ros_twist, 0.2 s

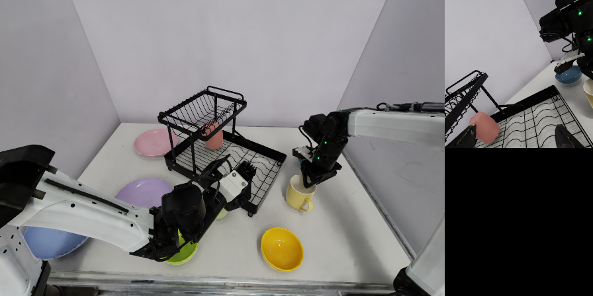R 320 -290 92, 2 1 -100, -41 91 0, 41. L 243 -34 235, 84 -54 7, -44 -73 -52, 74. Camera -90 4 591, 76 0 -66, 2 -100 1

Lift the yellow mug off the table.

right_twist: {linear: {x: -0.002, y: 0.001, z: 0.001}, angular: {x: -0.01, y: 0.00, z: 0.00}}
right_gripper: {position: 0.040}
left_twist: {linear: {x: 0.000, y: 0.000, z: 0.000}, angular: {x: 0.00, y: 0.00, z: 0.00}}
left_gripper: {position: 0.074}
